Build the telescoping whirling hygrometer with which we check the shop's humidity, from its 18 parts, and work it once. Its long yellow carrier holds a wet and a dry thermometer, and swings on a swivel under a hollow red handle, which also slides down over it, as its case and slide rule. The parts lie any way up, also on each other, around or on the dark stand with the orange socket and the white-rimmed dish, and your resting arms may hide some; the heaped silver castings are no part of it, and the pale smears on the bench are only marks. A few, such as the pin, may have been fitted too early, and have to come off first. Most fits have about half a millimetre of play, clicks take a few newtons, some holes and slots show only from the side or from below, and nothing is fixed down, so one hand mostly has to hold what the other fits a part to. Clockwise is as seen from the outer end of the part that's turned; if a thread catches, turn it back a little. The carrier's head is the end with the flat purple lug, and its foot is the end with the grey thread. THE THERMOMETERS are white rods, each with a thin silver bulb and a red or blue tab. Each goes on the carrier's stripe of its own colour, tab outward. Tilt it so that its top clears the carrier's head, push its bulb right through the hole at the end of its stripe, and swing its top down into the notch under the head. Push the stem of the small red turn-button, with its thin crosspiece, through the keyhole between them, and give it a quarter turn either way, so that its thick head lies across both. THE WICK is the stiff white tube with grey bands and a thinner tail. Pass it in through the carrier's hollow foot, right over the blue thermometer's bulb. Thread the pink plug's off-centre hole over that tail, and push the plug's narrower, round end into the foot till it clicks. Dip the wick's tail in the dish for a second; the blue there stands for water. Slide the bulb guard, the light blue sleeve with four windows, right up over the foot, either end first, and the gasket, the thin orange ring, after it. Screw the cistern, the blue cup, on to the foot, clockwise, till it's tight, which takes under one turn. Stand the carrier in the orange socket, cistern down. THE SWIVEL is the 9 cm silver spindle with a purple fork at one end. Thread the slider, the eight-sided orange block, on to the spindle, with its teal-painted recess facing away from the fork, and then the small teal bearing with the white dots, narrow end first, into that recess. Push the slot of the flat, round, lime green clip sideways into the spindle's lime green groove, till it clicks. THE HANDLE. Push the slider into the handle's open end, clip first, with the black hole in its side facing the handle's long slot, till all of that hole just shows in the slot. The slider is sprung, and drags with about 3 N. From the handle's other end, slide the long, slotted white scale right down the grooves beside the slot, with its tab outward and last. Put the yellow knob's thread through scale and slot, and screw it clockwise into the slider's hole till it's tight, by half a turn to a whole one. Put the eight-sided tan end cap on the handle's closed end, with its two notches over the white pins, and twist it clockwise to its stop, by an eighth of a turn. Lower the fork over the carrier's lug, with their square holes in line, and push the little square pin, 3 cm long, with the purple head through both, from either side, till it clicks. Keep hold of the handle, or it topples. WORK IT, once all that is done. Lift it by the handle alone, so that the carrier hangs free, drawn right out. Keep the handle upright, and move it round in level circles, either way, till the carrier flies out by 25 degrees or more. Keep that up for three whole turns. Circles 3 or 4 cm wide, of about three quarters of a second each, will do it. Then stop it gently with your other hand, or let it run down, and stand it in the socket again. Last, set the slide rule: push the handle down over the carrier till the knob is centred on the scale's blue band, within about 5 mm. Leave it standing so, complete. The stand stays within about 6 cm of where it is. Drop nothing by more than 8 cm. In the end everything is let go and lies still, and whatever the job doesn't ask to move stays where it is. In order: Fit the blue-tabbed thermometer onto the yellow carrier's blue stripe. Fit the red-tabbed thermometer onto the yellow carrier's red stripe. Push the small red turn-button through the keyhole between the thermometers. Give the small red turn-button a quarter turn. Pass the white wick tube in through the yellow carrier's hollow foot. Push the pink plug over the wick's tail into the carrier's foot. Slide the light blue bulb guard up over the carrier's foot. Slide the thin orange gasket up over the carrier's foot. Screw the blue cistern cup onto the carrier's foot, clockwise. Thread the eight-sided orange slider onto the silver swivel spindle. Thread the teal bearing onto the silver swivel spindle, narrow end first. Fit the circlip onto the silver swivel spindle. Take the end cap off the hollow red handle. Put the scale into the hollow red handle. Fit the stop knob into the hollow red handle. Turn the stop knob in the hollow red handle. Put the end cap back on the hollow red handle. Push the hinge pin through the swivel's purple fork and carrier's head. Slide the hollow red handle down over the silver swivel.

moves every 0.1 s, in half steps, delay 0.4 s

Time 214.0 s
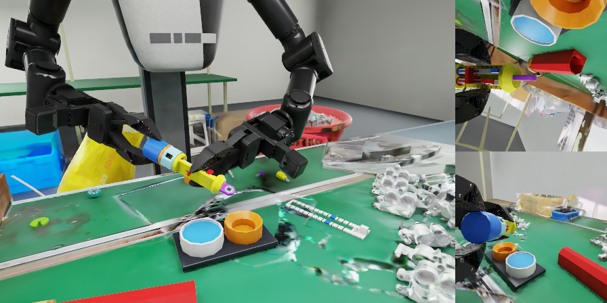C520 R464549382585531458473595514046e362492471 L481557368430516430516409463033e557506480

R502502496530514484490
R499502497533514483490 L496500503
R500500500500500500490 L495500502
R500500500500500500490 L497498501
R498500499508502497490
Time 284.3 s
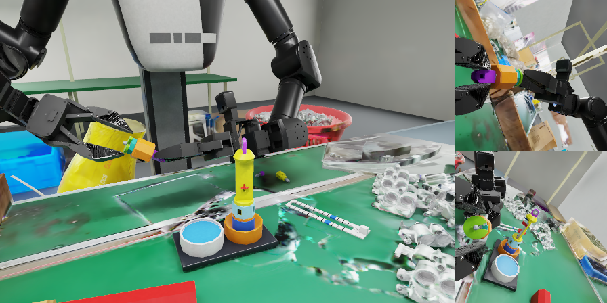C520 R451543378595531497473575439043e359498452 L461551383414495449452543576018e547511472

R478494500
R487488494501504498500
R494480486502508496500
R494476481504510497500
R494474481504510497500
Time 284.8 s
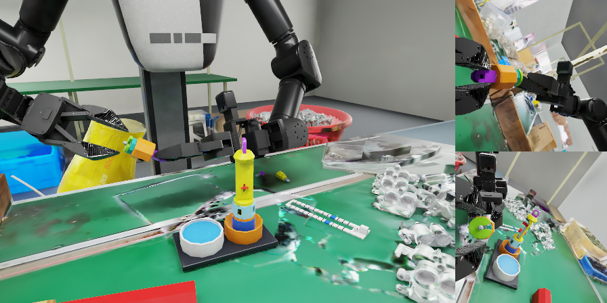C520 R448542378595532497473575439043e358497453 L461551382414495449452544576018e547511472

R496476482502508496500
R500480482503508495505 L509504500504498500490
R506480479504510496505 L517508502508494497490
R511480479504512496500 L519514507510494494490
R512476477504512496500 L519512507510496494490
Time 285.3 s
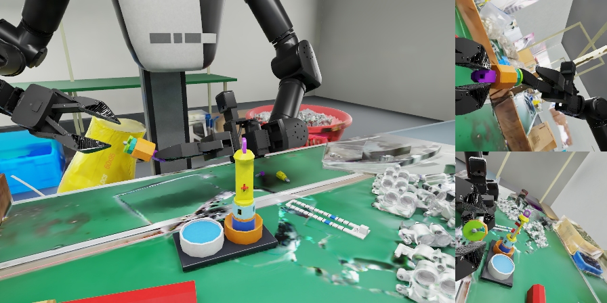C520 R446536375595529491471577443043e359498454 L461551382414495449452544576018e548511473

R511478479504512496500 L520508505507494495490
R510476476503510495500 L520510505507494495490
R508482484503508495500 L514510507506496496490
R507484481504510496500 L517508506509496496490
R509484478506510496500 L520512505510494494490
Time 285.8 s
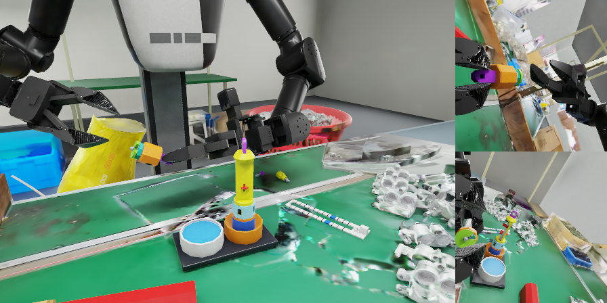C520 R448532370595527484469581450047e363501455 L465553381417501444449540576018e552509476

R511478474504512496500 L521510506510494494490
R511480474505512494500 L521512506512494495490
R512480477505512494500e504504496 L522510505510494494490
R507484477504510496500e493496496 L520510505507494495490
R508492484508508497505 L521510506509494496490
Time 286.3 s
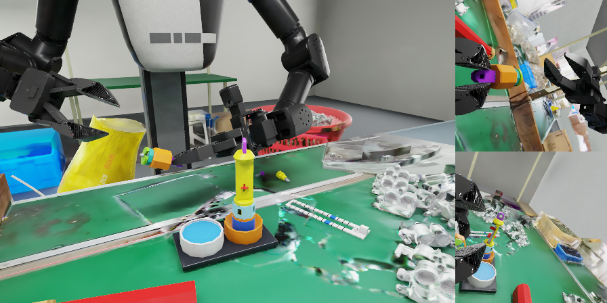C520 R451527365594525476467584457047e368505454 L470556382421510440447536576018e557506481

R509490478509510496505 L524514505512492495490
R511486474510512494500 L527512505513492493490
R511488474509512496500e499500497 L524512505513492493490
R512488477507512495500e492496498 L524510505510492494490
R512496481511510496505 L523512507510492494490
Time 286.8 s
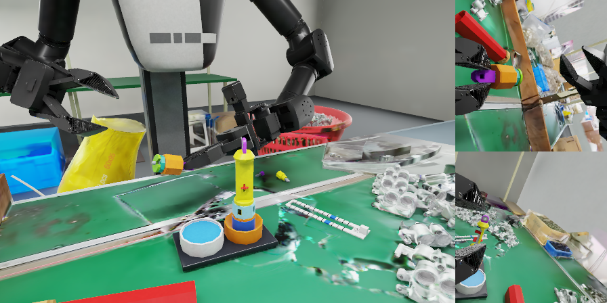C520 R453523359592522469467588465051e370507453 L476558382426520436443532576018e562503485

R511496479512510495505 L526514506513492493490
R511492474510512494500 L527512505513492493490
R511494474512512495500e498500495 L527510505511492492490
R512494477512510495500e490496493 L525510504510494494490
R510502480513508497500 L513504502505498498490
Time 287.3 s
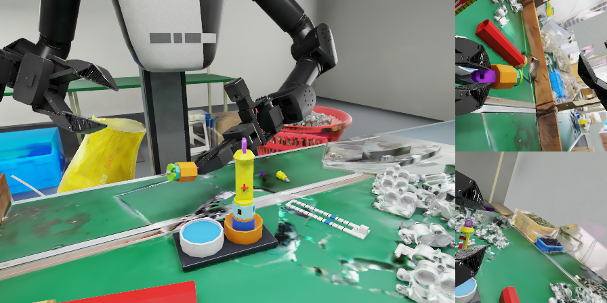C520 R456521353590522461467591476055e372508452 L483562383433532433439528574018e566499489

R512504477513510497500 L504500500
R512500472513512496500
R513500473514512494500e500502491
R510500480509508496500e489496490
R509508487510506498500
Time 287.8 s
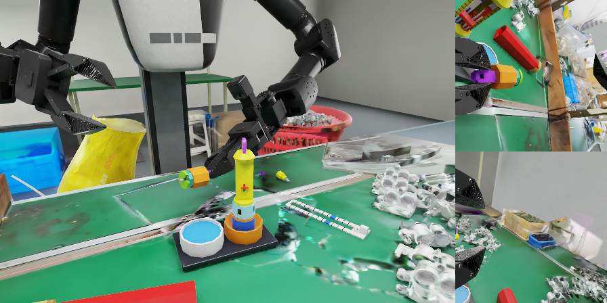C520 R458520346586524454468594489056e372508450 L487563383437538433437525573018e568497490

R508512479514508498500
R511510474515510496500
R511508474515510496500
R508506484511506496500e495498488
R506508483511506496508e489496486
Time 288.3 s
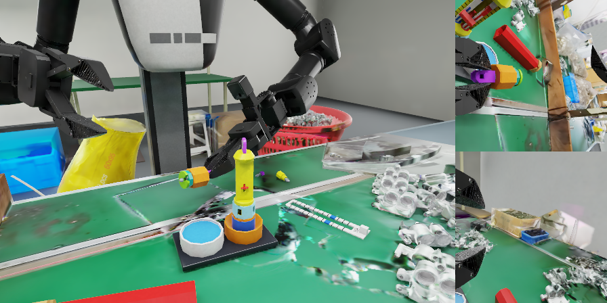C520 R460521340582526450471596502056e373509447 L487563383437538433437525574018e568496490

R506518483514508498508
R508520479516508499506
R509518478517508497500
R506510483511506496500
R507514486510506498500e496500485
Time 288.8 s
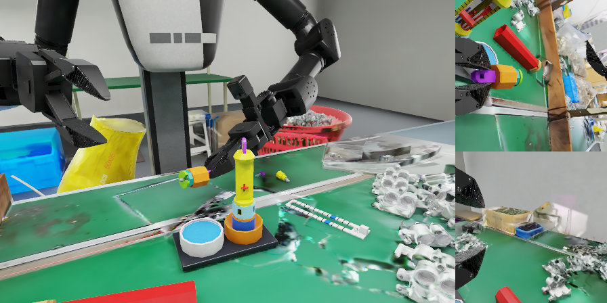C520 R461523335579531447473595516062e375510444 L487563383437538433437525574018e568496490

R505522482515506501500e496498482
R507524486517504502500
R507520481516506499500
R505518485513506497500
R507520486512506499500
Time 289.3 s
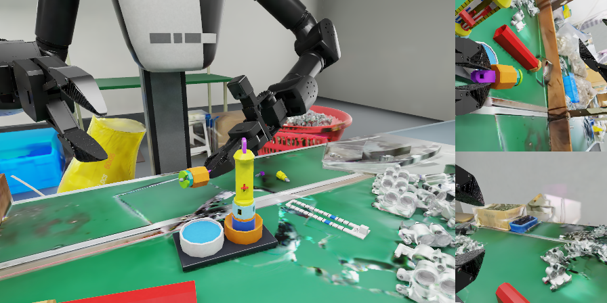C520 R462527330576536446476593528063e377512441 L487563383437538433437525574018e568496490

R505524485515506501500e503500481
R507522486516506499500e500500478
R505526485515506501500
R506524487513504500500
R506522487513504500500
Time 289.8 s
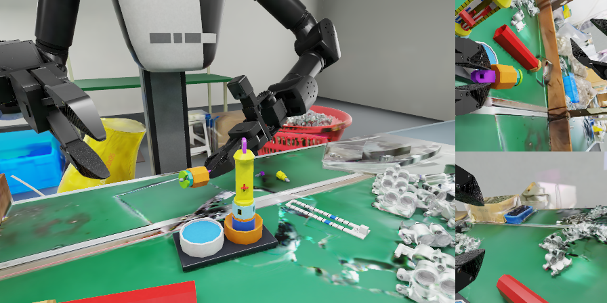C520 R463533326573543447477588541063e380513437 L487563383437538433437525574018e568496490

R505524487515506501500
R506524487515506501500
R506526487515504501500e505500476
R505524489515504501500e501498476
R503526490514504503500
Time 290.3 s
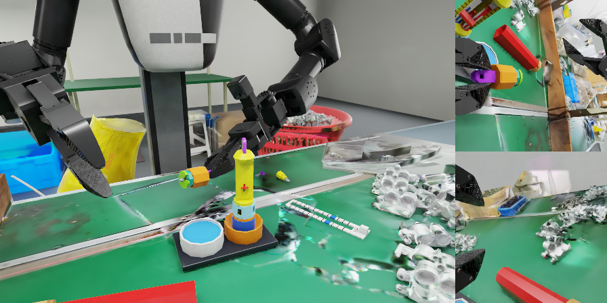C520 R464539322569552450479581555063e382514431 L487563383437538433437525574018e568496490

R504526491515504501500
R504528491517504502500
R506528492517504502500
R506522492514504503500
R505524494514504503500
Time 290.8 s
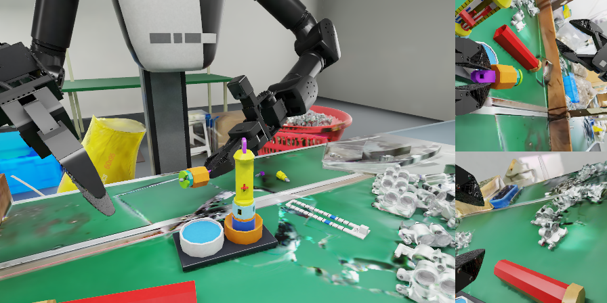C520 R464546320566559455480572566063e384514426 L487563383437538433437525574018e568496490

R507526495514504503500e505496476
R506530496516504504500e505496473
R504530496518502505500
R504522496514502503500
R504522496513502505500
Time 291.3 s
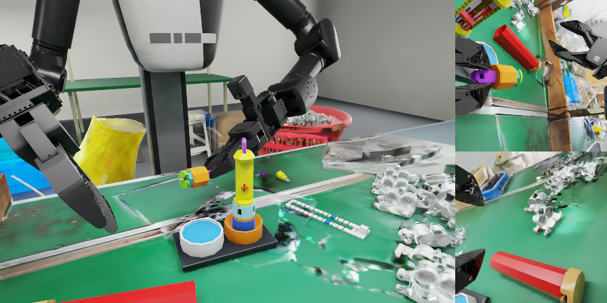C520 R465553318563567461482562576063e388514421 L487563383437538433437525574018e568496490

R506528501518502505500
R507530499518504505500
R507528499518504505500
R506518501510502503500
R506516501511502505500
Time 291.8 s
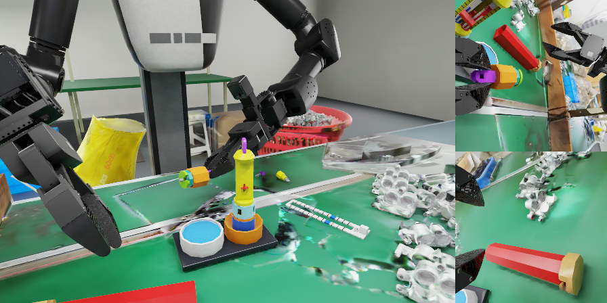C520 R465560317559575470481549585063e391513415 L487563383437538433437525574018e568496490

R505526503517502506500e508490471
R510524503517502506500e508488466
R502524501514502507500
R505516503510500503500
R505514503512502504500
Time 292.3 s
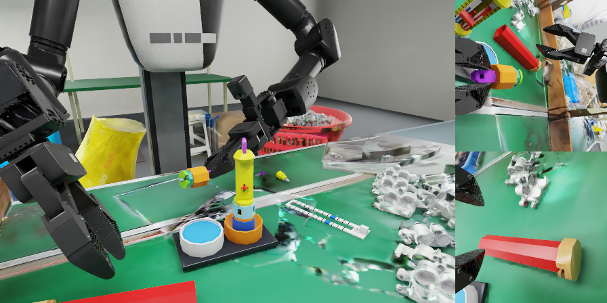C520 R466566318555581479481537591063e395512410 L487563383437538433437525574018e568496490

R506516505513502505500
R509514504512500504500e505488473
R505514503511500505500e499486475
R502514501508500506500
R504512504509502504500
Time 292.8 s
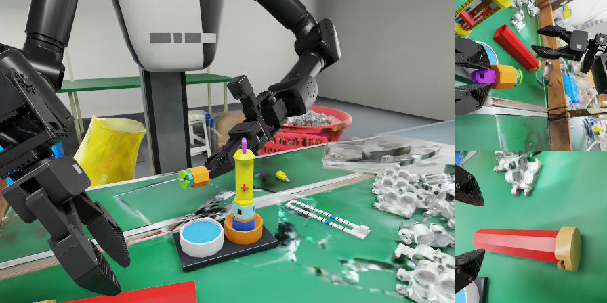C520 R467570318551585487481525595063e397510404 L487563383437538433437525574018e568496490

R504512506510502503500
R505506503
R504506502504500502500e495490484
R506508505507500504500e496488482
R500508504506500505500
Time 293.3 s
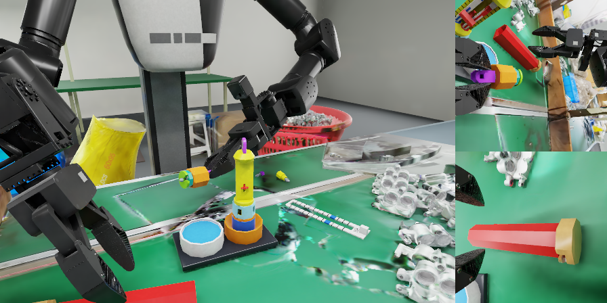C520 R467573319548588494482517597063e398508400 L487563383437538433437525574018e568496490

R503506504507500504500
R504508506507500504500
R506508505507500504500
R506508505507500504500
R504508504507502504500e501486480
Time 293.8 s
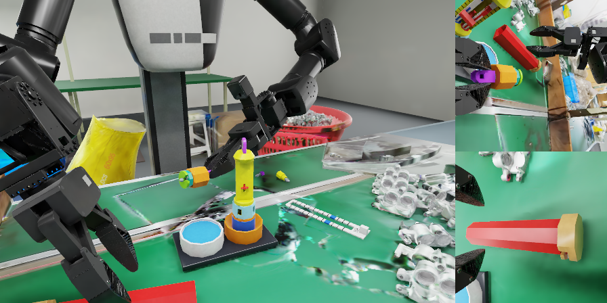C520 R467575320545589499482511598063e399506396 L487563383437538433437525574018e568496490

R506508505508500502500e499484479
R500510504507500504500
R499506502
R504502502
hold
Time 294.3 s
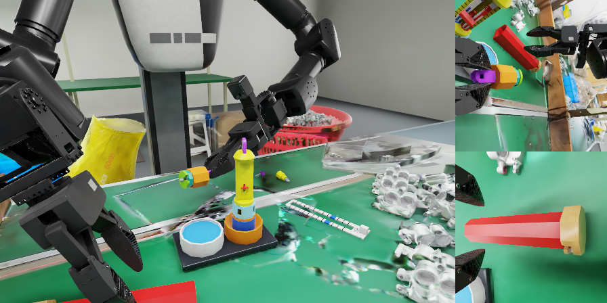C520 R469577321543590504482504598063e401504393 L487563383437538433437525574018e568496490

R503500504
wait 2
R504510504502498501500
R506518505
R507520504
R506518501
R505512503502498501500
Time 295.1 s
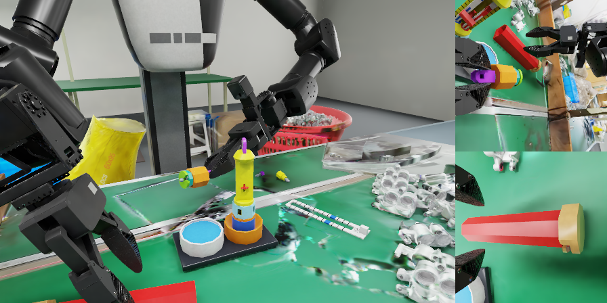C520 R469578322542591506482501598063e402503391 L487563383437538433437525574018e568496490

R504510502e499492488
R504510500e498492490
R498512499
R500512500
R504510500
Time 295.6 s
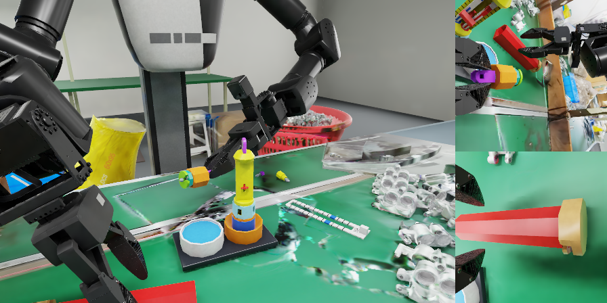C520 R470582322542591508481500598063e404503391 L487563383437538433437525574018e568496490

R504508500
R504506500
R503504499
R504504500
R504506500
